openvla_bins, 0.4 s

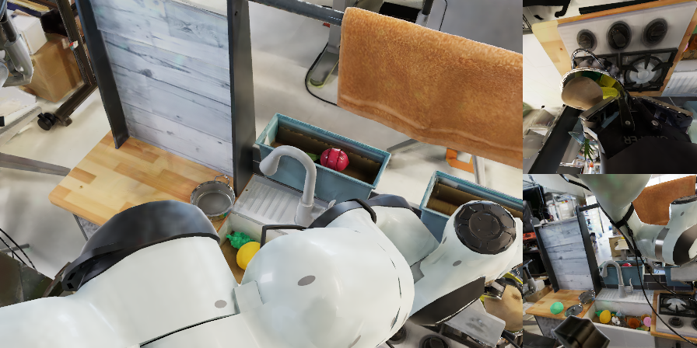R 355 193 886, 27 38 89, -84 -36 41, 9. Camera 921, 0 -64 -77

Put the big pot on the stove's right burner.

138 137 137 128 128 128 8
